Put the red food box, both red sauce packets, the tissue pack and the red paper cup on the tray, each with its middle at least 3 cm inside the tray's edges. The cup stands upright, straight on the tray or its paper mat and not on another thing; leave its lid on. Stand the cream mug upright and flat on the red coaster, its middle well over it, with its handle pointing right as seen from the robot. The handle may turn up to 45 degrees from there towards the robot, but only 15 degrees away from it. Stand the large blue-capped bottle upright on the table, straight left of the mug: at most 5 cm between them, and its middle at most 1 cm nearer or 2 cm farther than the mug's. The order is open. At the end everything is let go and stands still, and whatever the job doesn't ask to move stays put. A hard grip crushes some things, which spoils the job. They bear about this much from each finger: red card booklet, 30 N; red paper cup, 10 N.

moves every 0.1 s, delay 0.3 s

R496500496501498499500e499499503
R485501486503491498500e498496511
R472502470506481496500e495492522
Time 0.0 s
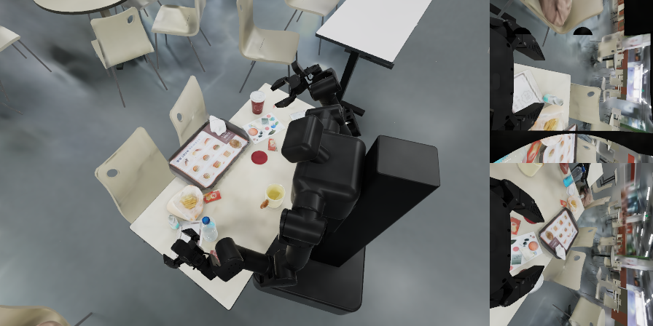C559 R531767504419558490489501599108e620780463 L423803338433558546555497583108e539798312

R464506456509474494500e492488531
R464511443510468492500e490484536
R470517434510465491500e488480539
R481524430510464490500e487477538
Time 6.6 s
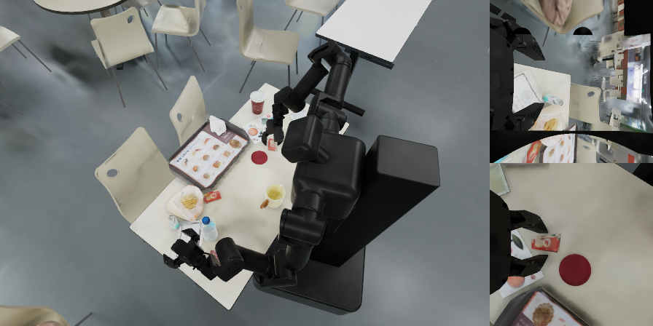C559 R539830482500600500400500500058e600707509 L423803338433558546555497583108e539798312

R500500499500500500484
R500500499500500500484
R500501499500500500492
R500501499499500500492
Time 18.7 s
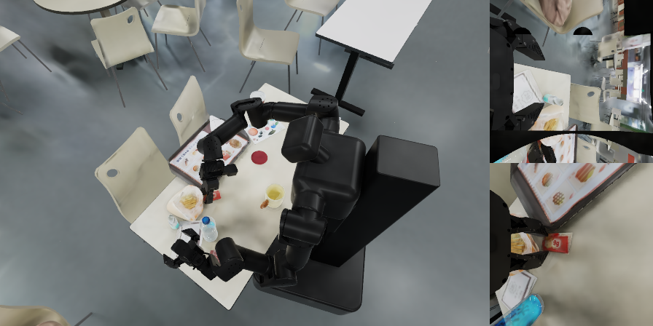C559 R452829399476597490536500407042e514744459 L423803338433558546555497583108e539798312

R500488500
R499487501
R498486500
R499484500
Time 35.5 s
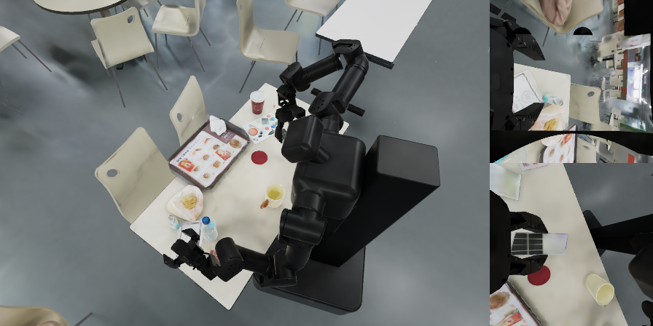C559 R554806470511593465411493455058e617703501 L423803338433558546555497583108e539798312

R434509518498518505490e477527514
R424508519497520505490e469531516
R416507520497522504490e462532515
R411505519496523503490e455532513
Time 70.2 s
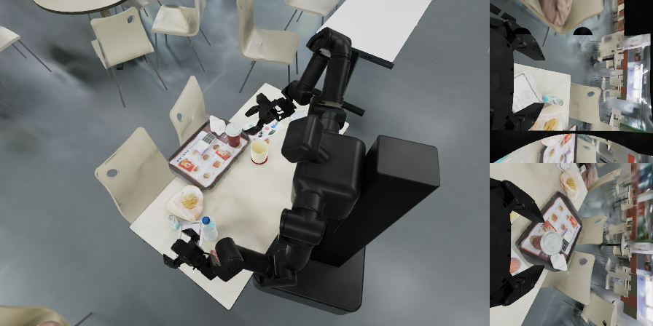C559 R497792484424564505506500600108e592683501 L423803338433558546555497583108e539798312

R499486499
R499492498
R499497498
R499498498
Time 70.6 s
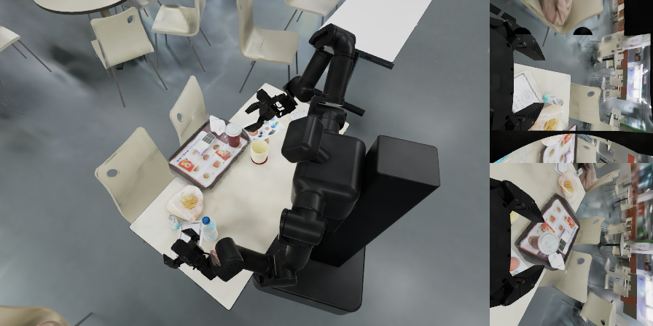C559 R497786484424564505506500600108e593677497 L423803338433558546555497583108e539798312

R499498499
R500498499
R499498498
R500499498
hold
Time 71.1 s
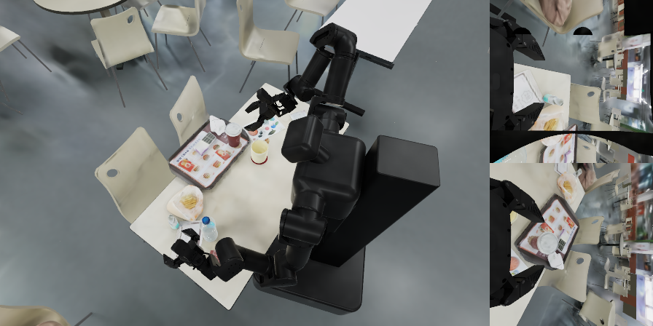C559 R497785484423564505506499600108e594675496 L423803338433558546555497583108e539798312

hold
hold
hold
L503496499500502500500e501499494
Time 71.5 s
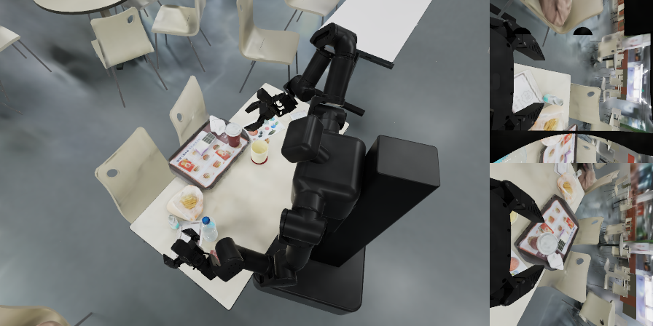C559 R497784484423564505506500600108e594675496 L423803338433558546555497583108e539797310

L513484497500508501500e502496480
L527469496500516502500e504491462
L541458497499522503500e505485449
L554454500496527502500e505478444
L564457505494530501500e503473445
L565464508493529499500e502471451
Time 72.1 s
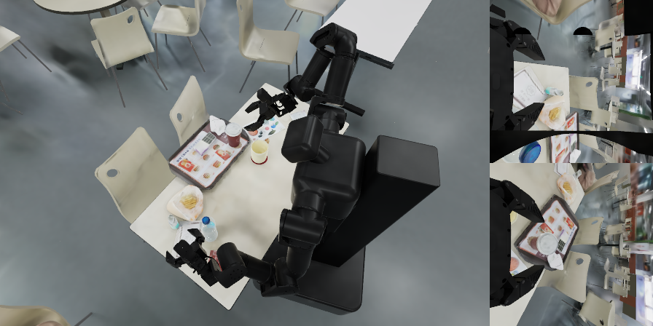C559 R497784484423564505506500600108e594675496 L431795339442557559570497572108e539795301

L556475506493524498500e500474462
L536485503495514499500e499483478
L514495500497505500500e500493492
L503499500
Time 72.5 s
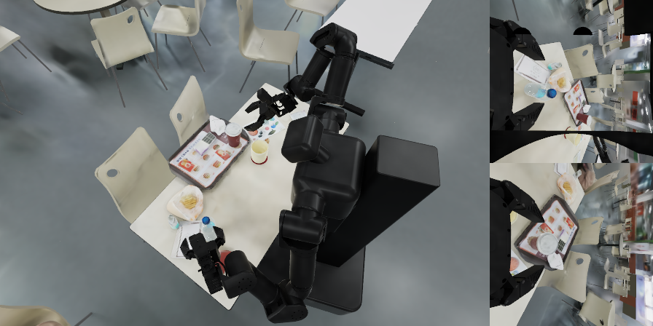C559 R497784484423564505506500600108e594675496 L457778342471562573593500537108e540785281

hold
hold
hold
L500515501
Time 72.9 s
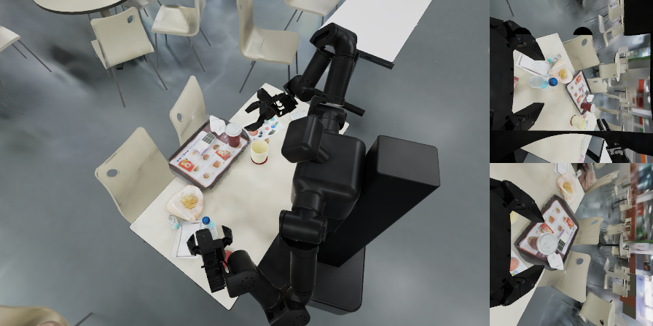C559 R497784484423564505506500600108e594675496 L464776343478564573596500529108e540782277

L500530503
L501538504
L501524502e516497496
L499522508e509496494
L495527513
L496532520
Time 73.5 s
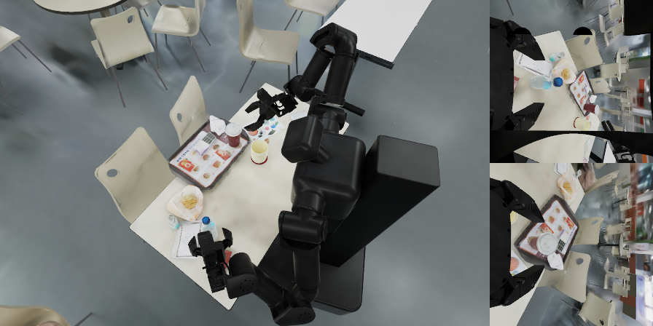C559 R497784484423564505506500600108e594675496 L463786344478564574596501528108e546784280

L499519513
L498516515
L494519520
L497514516
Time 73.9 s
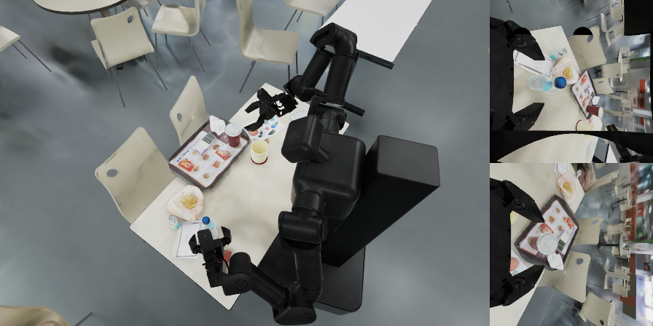C559 R497784484423564505506500600108e594675496 L462796349478564573596501529108e549784280

L498509511
L496509510
L497508509
L498505507
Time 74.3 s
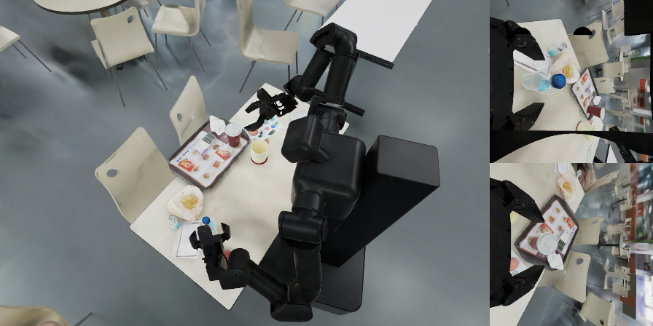C559 R497784484423564505506500600108e594675496 L460802355478565573596501529108e548786282

L499503503500500500460
L500501501500500500460
L499501500500500500460
L499500500500500500462
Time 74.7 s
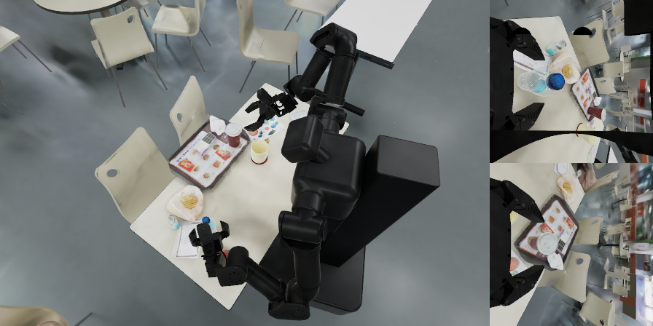C559 R497784484423564505506500600108e594675496 L459804358478564573596500528104e547787283

L499500500500500500477
L500500500500500500483
L500500500500500500483
L500500500500500500483
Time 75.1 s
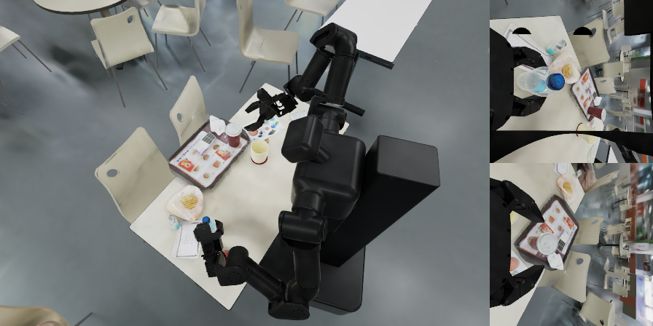C559 R497784484423564505506500600108e594675496 L459804358478565573596500528067e547787283

L500495500
L500491500
L500481501
L499474501
L499481501
L499492501
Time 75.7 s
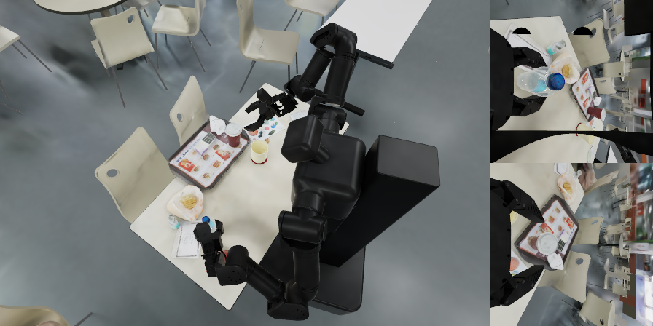C559 R497784484423564505506500600108e594675496 L460802358479565573596499529066e545786283

hold
hold
hold
hold
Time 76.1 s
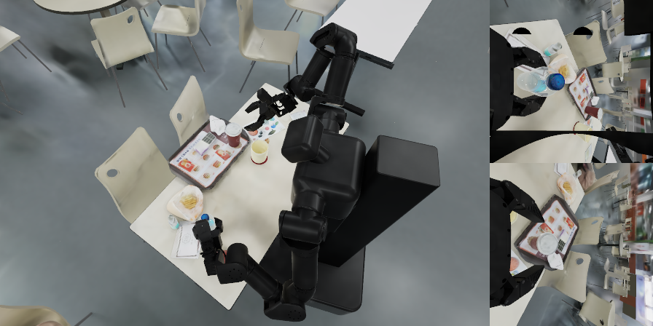C559 R497784484423564505506500600108e594675496 L459797358478565573596500528066e542786282

L508498513501504500490
L514498526501507500490
L518499533500509500490
L518500533500509500490
L518500533500509500490
L517500533500509500490
L517500533500509501490
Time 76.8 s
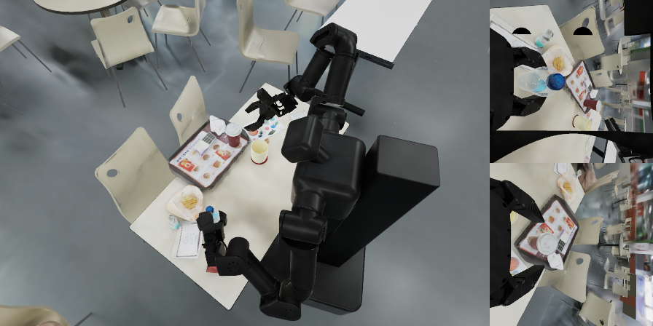C559 R497784484423564505506500600108e594675496 L466797370487564576598500518066e539786283

L517501533500509501490
L517501533500509500490
L517500532500509500490
L516501532500509500490
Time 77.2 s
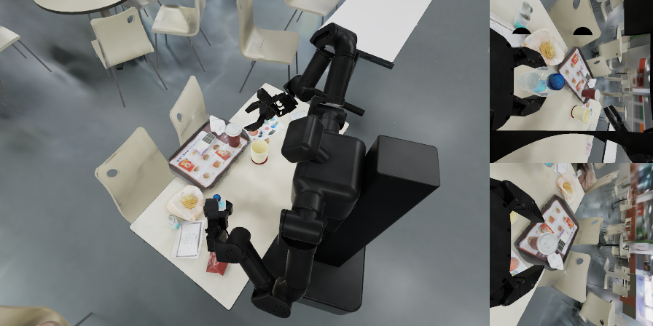C559 R497784484423564505506500600108e594675496 L472797381495564577600500507066e533787285

L516501532500509500490
L517501533500508500490
L517501533500508501490
L517501533500509500490
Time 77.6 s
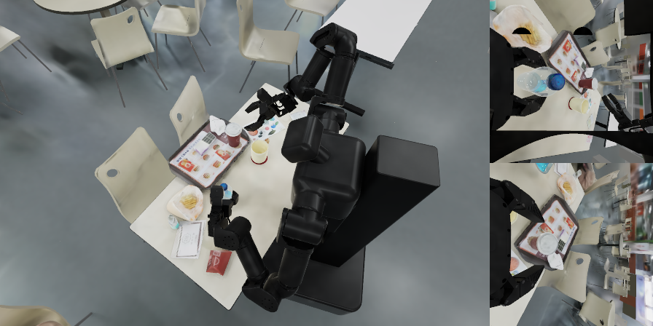C559 R497784484423564505506500600108e594675496 L479797395505564577600500493066e526787290

L516501532500509500490
L517501532500509500490
L517501532500509500490
L517501533500509500490
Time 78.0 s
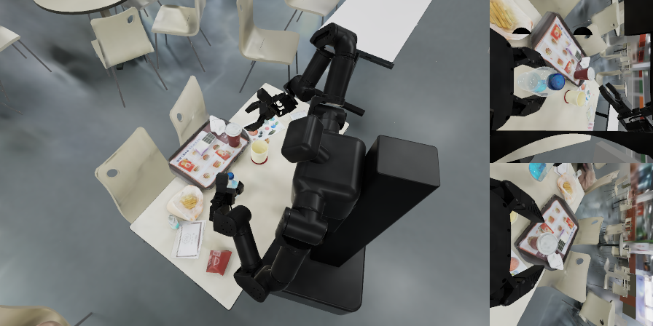C559 R497784484423564505506500600108e594675496 L486797408514564576598500482066e518788298

L517501533500509501490
L517501532500509501490
L517501532499509500490
L517502533499509500490
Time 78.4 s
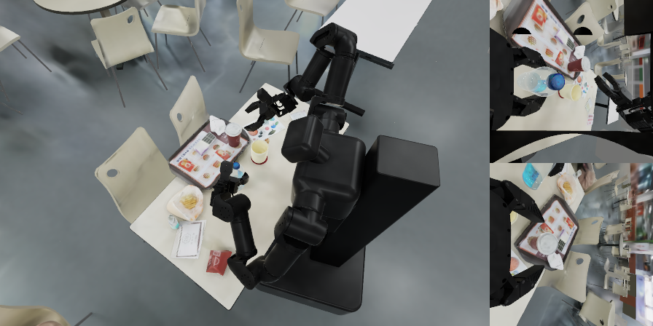C559 R497784484423564505506500600108e594675496 L494797421524564573595500469066e511788308

L516502532500508500490
L515506528500508500490
L514510526500508500490
L509512517500505500490
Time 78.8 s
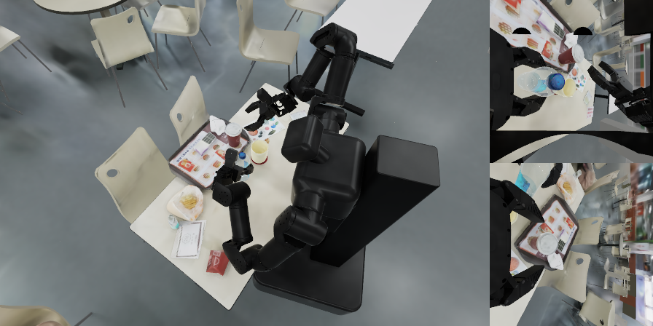C559 R497784484423564505506500600108e594675496 L501798434533564569591500458066e506787319

L504513509
L501511504
L502509502e497498496
L501505501500500500524e496497496
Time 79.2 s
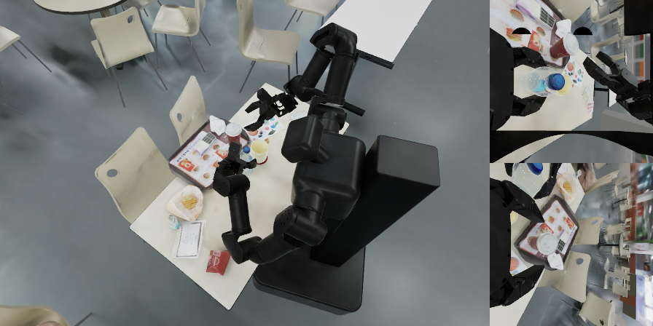C559 R497784484423564505506500600108e594675496 L505801442539564566587500450066e505786326

L499502499499500501524
L500501500500500501520
L500501500500500500508
hold
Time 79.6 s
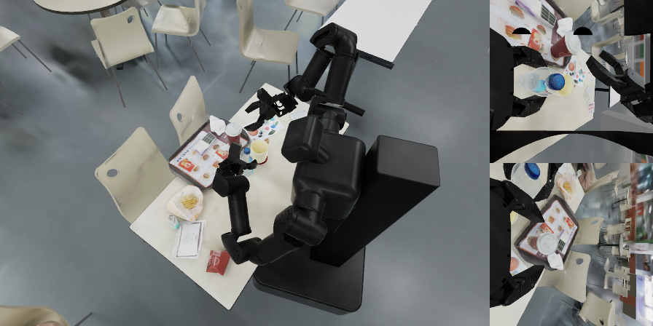C559 R497784484423564505506500600108e594675496 L506804443539564566587500450081e505786325

hold
hold
hold
L498496496
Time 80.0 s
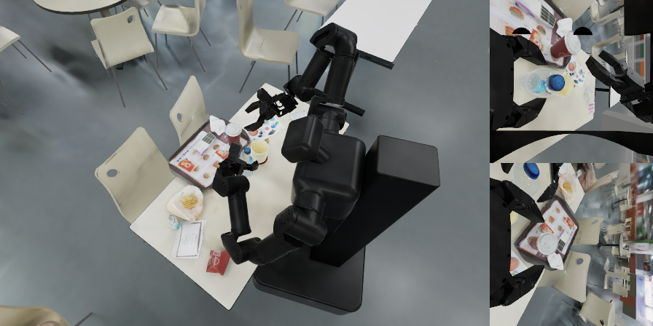C559 R497784484423564505506500600108e594675496 L506804443539564566587500450089e504786325

L496492492
L490483483500500501518
L486476477500500501518
L481470473501499501515
L480467470501499500506
L487479482
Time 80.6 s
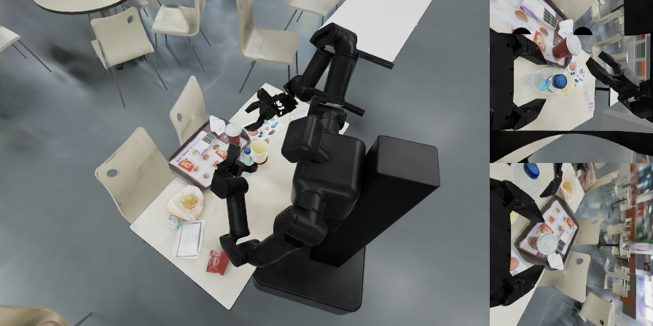C559 R497784484423564505506500600108e594675496 L503799436539565566586499449101e502784321

L494492495
hold
hold
L500501498499501501500e498498498
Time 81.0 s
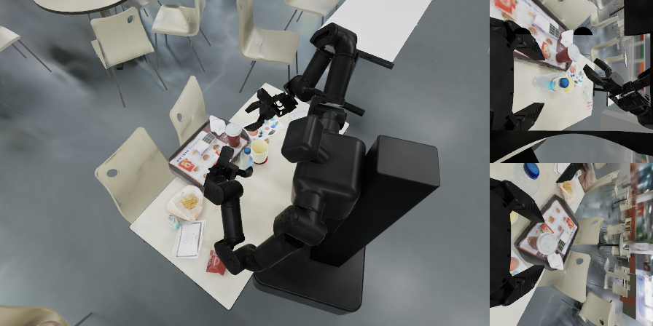C559 R497784484423564505506500600108e594675496 L498790429538564566587500450108e499781316

L498506493497502504500e494493493
L494514485495504507500e488487485
L489521477493506509500e484480477
L482528467490506511500e481473471
L475532456487506512500e481466466
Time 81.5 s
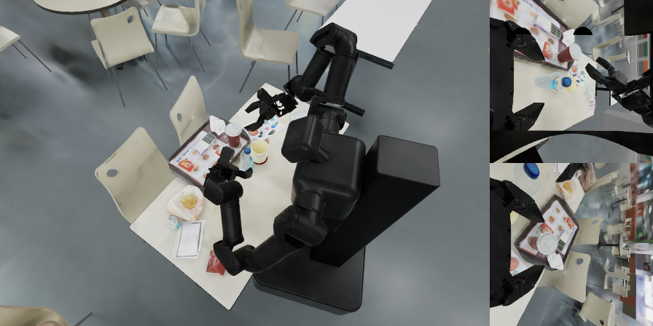C559 R497784484423564505506500600108e594675496 L497793426537568563585502448108e496778313

L470533445485506511500e483460461
L465531434485504510500e488454456
L461528423485501509500e496451452
L460523414485498507500e505450451
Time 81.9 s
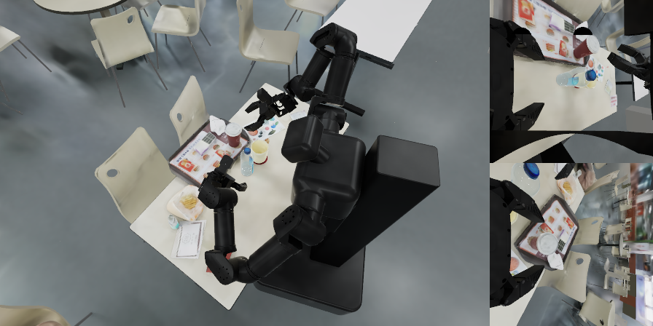C559 R497784484423564505506500600108e594675496 L488806408531583547579505439108e491765299

L463516409486496505500e514451451
L469508407489493503500e524454452
L477502409493490501500e533459454
L485499415496488499500e541466458
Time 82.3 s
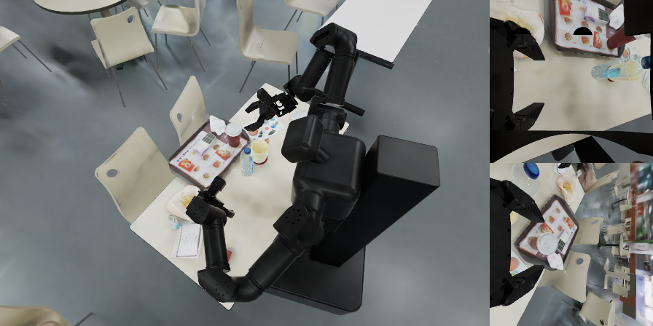C559 R497784484423564505506500600108e594675496 L474815379522593531579502438108e491748282

L493496424499487499500e545474464
L500495435503486499500e549482469
L506495447506486498500e549489475
L509497458507487498500e546495481
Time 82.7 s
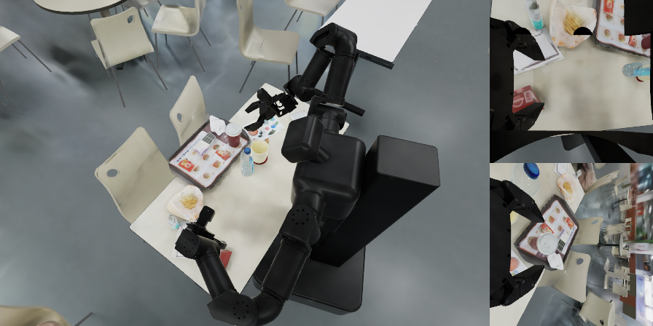C559 R497784484423564505506500600108e594675496 L465815342518595525587497450108e504733263

L509497470508488499500e541502486
L508497481508490500500e534504491
L506498488506493500500e525504494
L504499494503496500500e514503497
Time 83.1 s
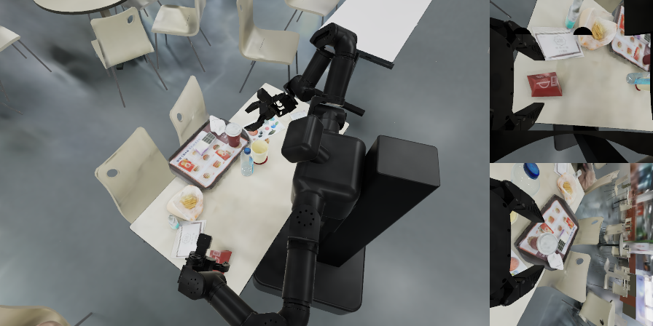C559 R497784484423564505506500600108e594675496 L468814322515592536595498467108e523728253

L501499498e506501499
hold
hold
hold
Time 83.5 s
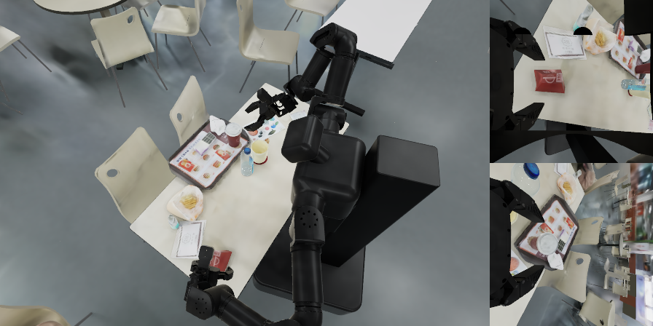C559 R497784484423564505506500600108e594675496 L470813317511589543597500476108e532729251

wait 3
L501513507
L503526514
L506529513
L505526510
L504525509
